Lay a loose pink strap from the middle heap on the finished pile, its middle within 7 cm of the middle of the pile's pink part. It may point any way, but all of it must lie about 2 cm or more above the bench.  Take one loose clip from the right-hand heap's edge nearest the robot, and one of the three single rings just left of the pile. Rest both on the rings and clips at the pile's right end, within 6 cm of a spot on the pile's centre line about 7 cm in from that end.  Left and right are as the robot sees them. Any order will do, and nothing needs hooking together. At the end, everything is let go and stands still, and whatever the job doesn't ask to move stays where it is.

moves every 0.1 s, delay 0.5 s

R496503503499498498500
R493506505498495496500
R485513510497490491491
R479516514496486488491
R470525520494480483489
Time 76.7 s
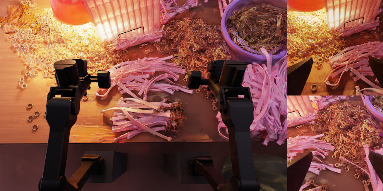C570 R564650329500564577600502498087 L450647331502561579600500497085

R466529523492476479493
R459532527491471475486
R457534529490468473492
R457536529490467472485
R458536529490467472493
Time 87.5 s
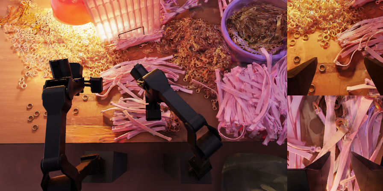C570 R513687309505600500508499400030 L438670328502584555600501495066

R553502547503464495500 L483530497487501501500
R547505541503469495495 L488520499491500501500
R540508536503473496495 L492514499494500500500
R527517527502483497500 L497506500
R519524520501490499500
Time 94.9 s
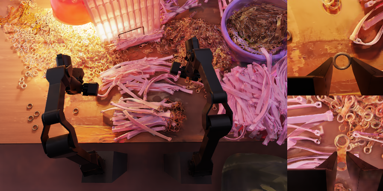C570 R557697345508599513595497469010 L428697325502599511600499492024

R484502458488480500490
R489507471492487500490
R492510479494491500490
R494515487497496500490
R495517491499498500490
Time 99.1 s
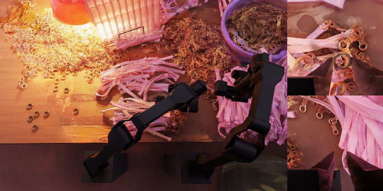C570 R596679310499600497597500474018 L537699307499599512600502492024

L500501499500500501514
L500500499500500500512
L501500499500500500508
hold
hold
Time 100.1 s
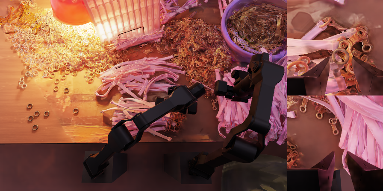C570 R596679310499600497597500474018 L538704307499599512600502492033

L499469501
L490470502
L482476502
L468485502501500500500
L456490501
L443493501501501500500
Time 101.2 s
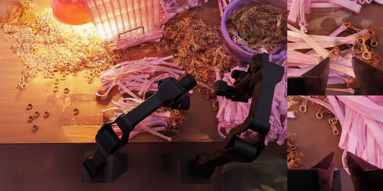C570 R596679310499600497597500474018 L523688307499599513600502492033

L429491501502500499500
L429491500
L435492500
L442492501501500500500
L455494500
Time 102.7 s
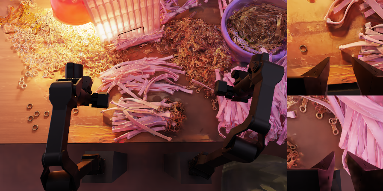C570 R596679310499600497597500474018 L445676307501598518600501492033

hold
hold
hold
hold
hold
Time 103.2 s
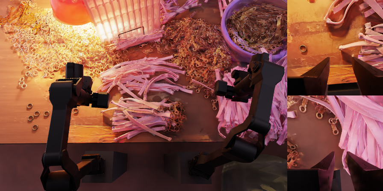C570 R596679310499600497597500474018 L445676307501598518600500492033

hold
hold
hold
hold
hold
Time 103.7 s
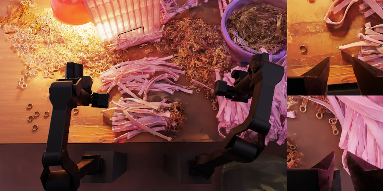C570 R596679310499600497597500474018 L445676307501598518600500492033

done
